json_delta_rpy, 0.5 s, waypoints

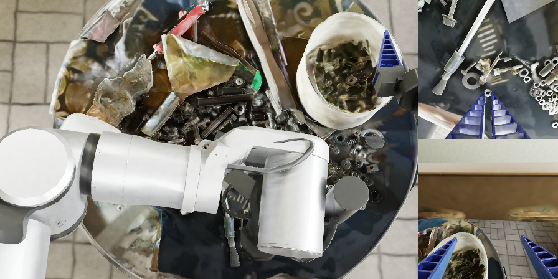R 536 -221 197, 94 15 -29, 15 -99 0, 103. L 283 -55 17, 0 -1 -100, 77 -64 0, 11. Camera 186 36 879, 26 2 -97, 9 -100 0

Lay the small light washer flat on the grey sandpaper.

{"left": {"position": {"x": -0.3, "y": 0.2, "z": 30.4}, "rotation": {"roll": 0.0, "pitch": 0.0, "yaw": -0.1}, "grip": 0.02}}
